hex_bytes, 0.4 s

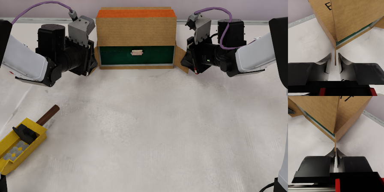R 127 643 730, -63 42 65, 71 -2 70, 3. L -153 643 727, 46 40 79, 87 0 -50, 22. Camera 699, 1 74 67, 100 -1 0

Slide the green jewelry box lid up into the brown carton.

800800800800800800FFF8067FA8097F27EC7F7FFF
